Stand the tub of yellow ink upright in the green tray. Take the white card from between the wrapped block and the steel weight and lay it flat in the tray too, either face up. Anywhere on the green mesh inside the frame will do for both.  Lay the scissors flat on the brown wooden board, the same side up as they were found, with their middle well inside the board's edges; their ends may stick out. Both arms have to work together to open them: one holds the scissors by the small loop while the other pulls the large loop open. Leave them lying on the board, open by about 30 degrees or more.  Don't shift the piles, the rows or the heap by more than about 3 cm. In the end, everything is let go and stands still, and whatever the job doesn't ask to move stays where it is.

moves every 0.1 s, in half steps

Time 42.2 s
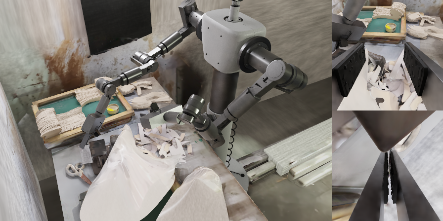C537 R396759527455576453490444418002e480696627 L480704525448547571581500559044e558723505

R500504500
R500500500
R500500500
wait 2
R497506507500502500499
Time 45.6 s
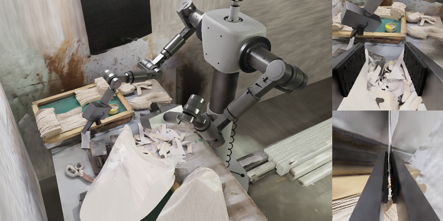C537 R392762558443576468466443425002e486718642 L480704525448547571581500559044e558723505

R509500522502506501499
R510498520
R514500518500504500499
R514500518500506500499
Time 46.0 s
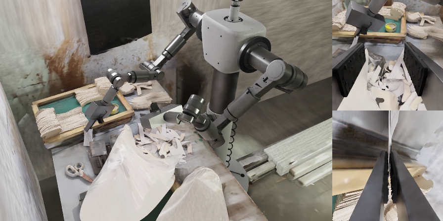C537 R394762563442576471463444426002e489721644 L480704525448547571581500559044e558723505

R514500518500506500499
R514500518500506500499
R514500518500506500499e501512516
R507500508e496508513
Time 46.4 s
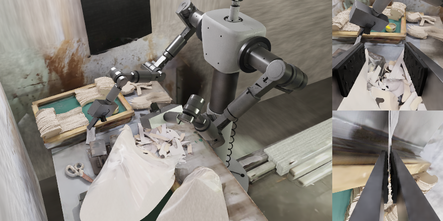C537 R397761566441576473460444428002e491723646 L480704525448547571581500559044e558723505

hold
R499484502
R499470502
R499460502
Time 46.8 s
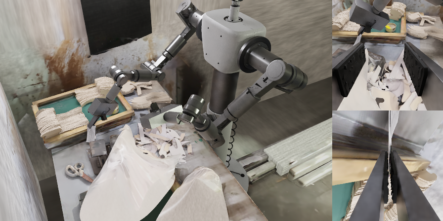C537 R398758567441577474460444427002e489723646 L480704525448547571581500559044e558723505

R499448502
R503426508
R503404512
R503398512
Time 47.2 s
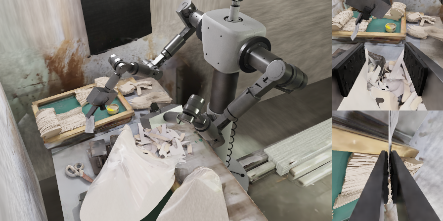C537 R398741569441577475460445427002e486719644 L480704525448547571581500559044e558723505

R503400512
R502442505
R498484499
hold
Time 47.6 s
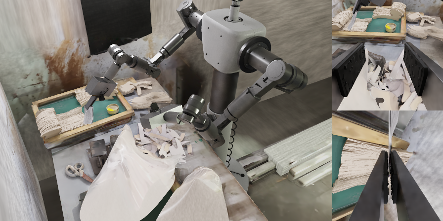C537 R398730570441576474460444428002e483715642 L480704525448547571581500559044e558723505

hold
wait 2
R497504496498498499499e502500501
R485512486496494498499e500498496
R471522473495490496499e498490490
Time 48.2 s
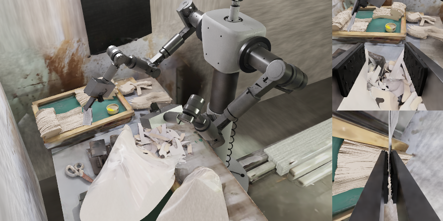C537 R396733568442577471462444427002e483714642 L480704525448547571581500559044e558723505

R463534462494488495499e498484486
R460544450490484493499e497482483
R463550440487480494499e496478480
R470556432485482495499e498476481
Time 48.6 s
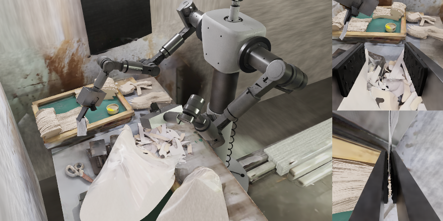C537 R388743557451576459469440426002e482710638 L480704525448547571581500559044e558723505

R483558425483482494499e496474480
R494560421481482493499e496472480
R508552419480486495499e498474481
R520544423482488496499e499478484
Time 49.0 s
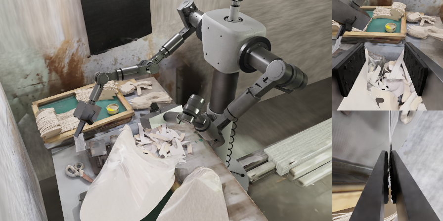C537 R387756540460572443476432431002e482705634 L480704525448547571581500559044e558723505

R525538430484490497499e498480486
R524528441486492498499e499484488
R524520456489494499499e500488491
R515510474494498499499e502496496
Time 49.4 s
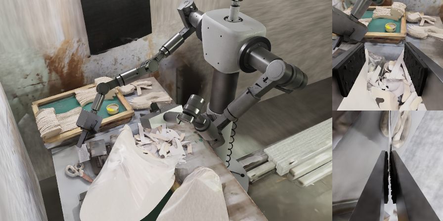C537 R392761529464566434479426436002e481701632 L480704525448547571581500559044e558723505

R507504490e499498497
hold
hold
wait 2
R498502499
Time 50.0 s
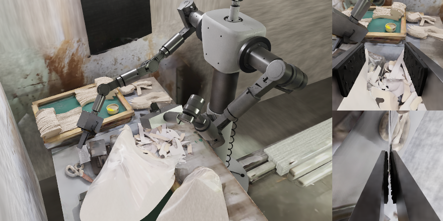C537 R393762528464566434478425437002e481701631 L480704525448547571581500559044e558723505

R496502498
R496502498502502501499
R496502500
R496502498
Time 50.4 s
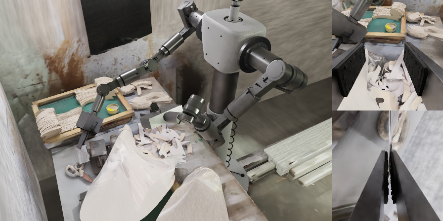C537 R392762527464566434478425437002e481700631 L480704525448547571581500559044e558723505

R496504498501502498499
R496504500
R496502500
R500504500
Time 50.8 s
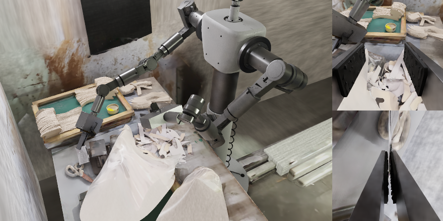C537 R392763527464567435477426437002e479698632 L480704525448547571581500559044e558723505

R499504502
R497504501
R498504499
R500506500
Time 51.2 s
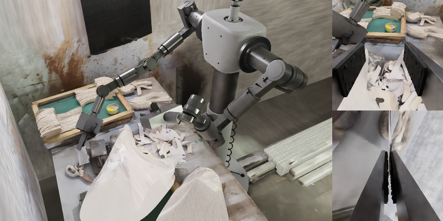C537 R392764527464567435477426437002e479698632 L480704525448547571581500559044e558723505

R497504501
R498504499
R498504499
R499504502
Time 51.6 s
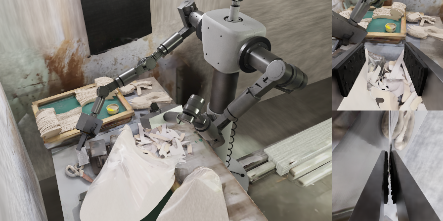C537 R391765527463567435477426437002e478698632 L480704525448547571581500559044e558723505

R499504502
R500506500
R498506499
hold
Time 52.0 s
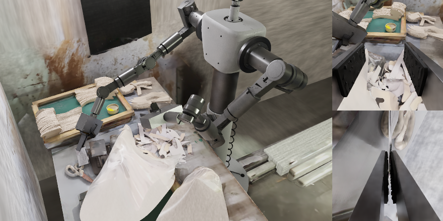C537 R391765527463566435477426437002e477697632 L480704525448547571581500559044e558723505

R499504502
R500506500
R500506500
R500500500
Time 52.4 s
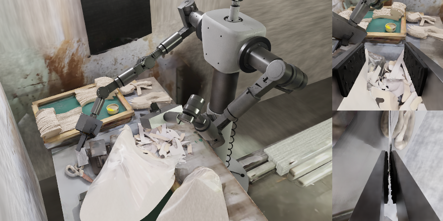C537 R391765527463566435477425438002e476696633 L480704525448547571581500559044e558723505

R500500500
hold
hold
R505498507511500505499
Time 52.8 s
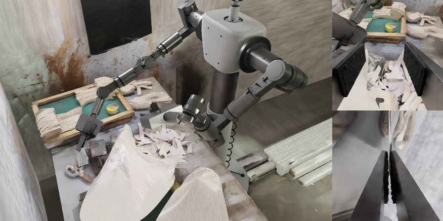C537 R391765527462567436477426437002e477696632 L480704525448547571581500559044e558723505

R508494515522502510499
R511492514528502511499
R512490512530504512499
R507490517524504510500
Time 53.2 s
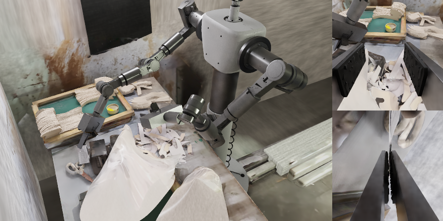C537 R393762530455574450479437425001e483697627 L480704525448547571581500559044e558723505

R505494518519502507500
R501500512511502505500
R501500512505502503500
R499500515505502503500
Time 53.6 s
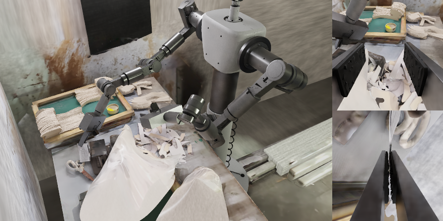C537 R393761532451576457479442421001e485698625 L480704525448547571581500559044e558723505

R500502513505502503500
R500502513504502500500
R498502514503504499500
R498504513
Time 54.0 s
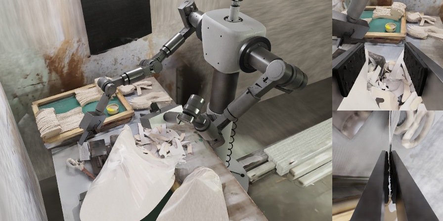C537 R393761535450577459477443421001e486699625 L480704525448547571581500559044e558723505

R499504511503502499500
R499502511503504499500
R497502510
R498504508
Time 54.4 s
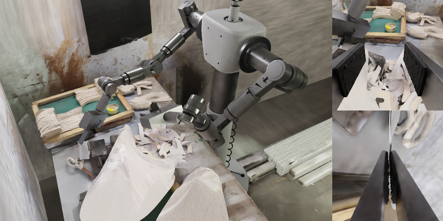C537 R392761536449577461475444421001e486700625 L480704525448547571581500559044e558723505

R498502508502502501500
R500502509
R501504507e491506509
R499504506501502498500e489502510
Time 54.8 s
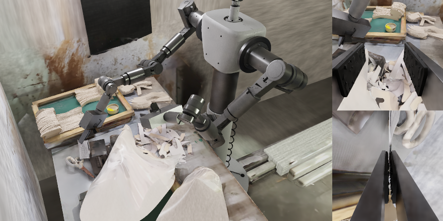C537 R392761538449577462474444421001e486701626 L480704525448547571581500559044e558723505

R497502507
R498502508
R498504508
R499504506503502499500
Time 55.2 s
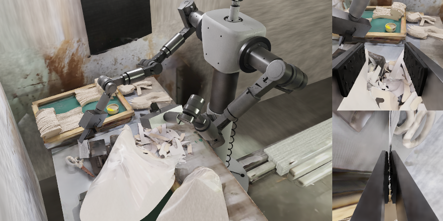C537 R392761539449577462473444422001e486701627 L480704525448547571581500559044e558723505

R499502506
R499502506
R499504506502502501500
R498504508
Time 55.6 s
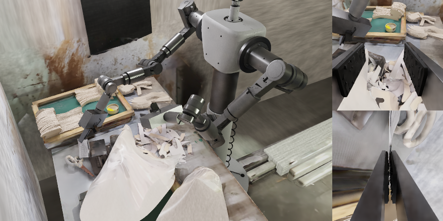C537 R392761539448577464472444422001e486701627 L480704525448547571581500559044e558723505

R498502508
R500502504
R501504503
R501504503
R501504503
R501502503
hold
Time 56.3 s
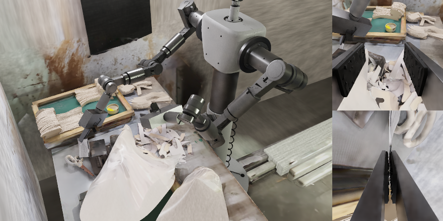C537 R392761540448577464472445422001e486702627 L480704525448547571581500559044e558723505

R499504502
R499504502
hold
R501504503
R496498509505500494500
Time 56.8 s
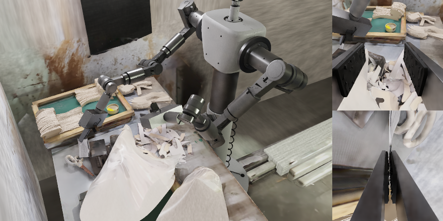C537 R391761540449578464471445421001e486701627 L480704525448547571581500559044e558723505

R489494517508500488500
R485494522506500492500
R487494523504500495500
R491498522
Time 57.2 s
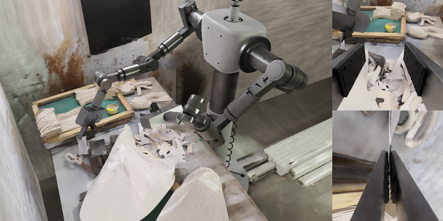C537 R389760544453582468468450419001e481696627 L480704525448547571581500559044e558723505

R490500524
R494502526
R499502526500502500500
R502502523502508501500
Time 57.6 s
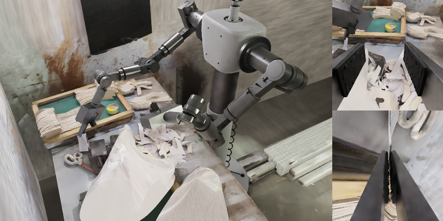C537 R388760550453583469467451419001e482701629 L480704525448547571581500559044e558723505

R504500524504514502500
R509500522504514502500
R511500519502512501499
R506500512500506500499
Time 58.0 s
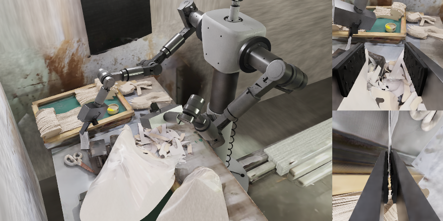C537 R390760555450583475460452422002e486704629 L480704525448547571581500559044e558723505

R504500511502506501499e498510508
R506500514502510501499e498510508
R505498513502508501499
R502498514504506497499
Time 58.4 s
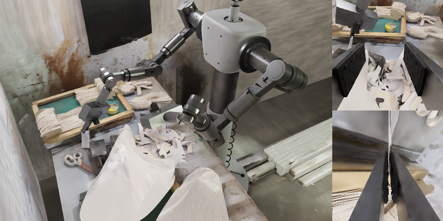C537 R391760558449583480455454423002e486706630 L480704525448547571581500559044e558723505

R503498512503504495499
R503498512503502495499
R502498510
R500498509502502496499
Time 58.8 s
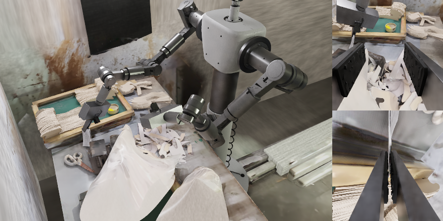C537 R392760560451585482453457423002e485704630 L480704525448547571581500559044e558723505

R500498509503502495499
R501498507503500495499
R499496506503500495499
R499498506503502495499
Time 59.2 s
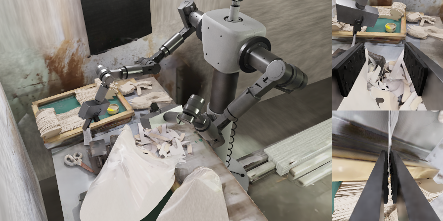C537 R392760562454588485451461422002e483702630 L480704525448547571581500559044e558723505

R497496505
R498498504501500498499
R500500504502500496499e486492506
R498498504e484492506
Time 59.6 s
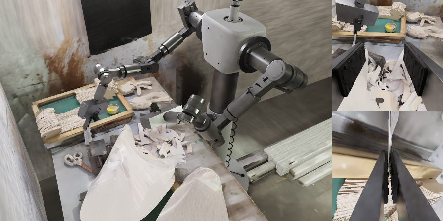C537 R392759563456589486450463422002e481700630 L480704525448547571581500559044e558723505

R497498505501500498499
R499498506502500496499
R500498504
R498498504502500496499
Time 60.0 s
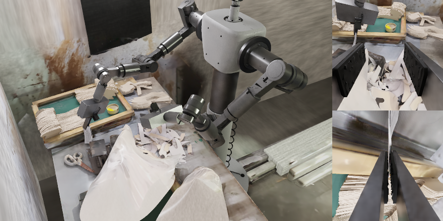C537 R392759564458590487449465422002e480699630 L480704525448547571581500559044e558723505

R498500504
R498496504501502498499
R499498506502502496499
R500500504
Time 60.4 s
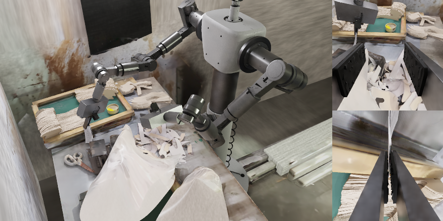C537 R393759565460591488448467421002e478697630 L480704525448547571581500559044e558723505

R499498502
hold
hold
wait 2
R499478488502498501499
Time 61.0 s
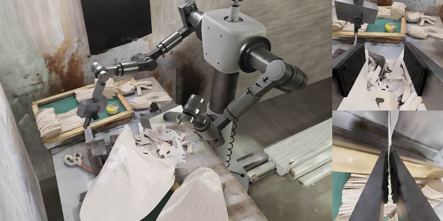C537 R393758565461591489448468421002e478696630 L480704525448547571581500559044e558723505

R499456475501496503499
R497468470497494505499
R497490470497492507499
R498500472498490508499
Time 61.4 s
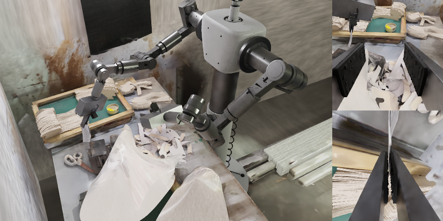C537 R391752559457589486453464419002e478693628 L480704525448547571581500559044e558723505

R498500472499490506499
R500500478497494505499
R500502478497494505499
R496500476499492506499
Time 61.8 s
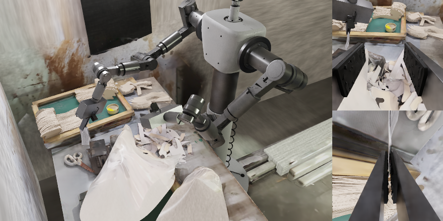C537 R391753554454587482459461417002e479694627 L480704525448547571581500559044e558723505

R497500479499492506499
R499500479497494505499
R500502482498494504499
R499502484498494504499
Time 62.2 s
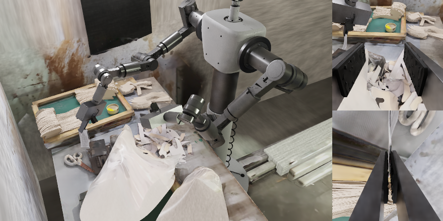C537 R391753550452585479465459416002e480694626 L480704525448547571581500559044e558723505

R497500488
R499500488501498503499
R499502488500496504499
R499500488
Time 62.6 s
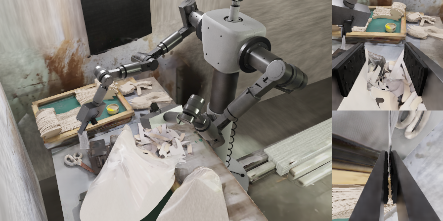C537 R391753547451584477468458415002e480693626 L480704525448547571581500559044e558723505

R500500491499498502499
R500500491499496502499
R500500491
R499502493499498502499
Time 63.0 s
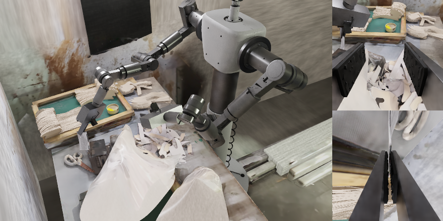C537 R390753545450583476470457415002e480693625 L480704525448547571581500559044e558723505

R499500493
R499500493499498502499
R498500495
R500500496
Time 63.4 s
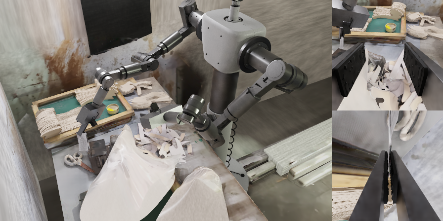C537 R390754544449582475472456415002e481693625 L480704525448547571581500559044e558723505

R500500496499498502499
R500500496
R500500496
R498500495499498502499
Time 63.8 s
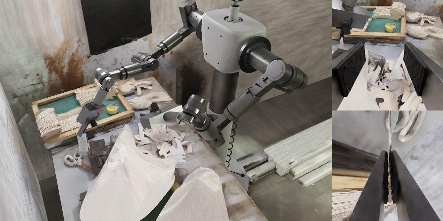C537 R390754543449582474473456414002e481693625 L480704525448547571581500559044e558723505

R498500495
R500500496
R500498496501498503499
R498500495
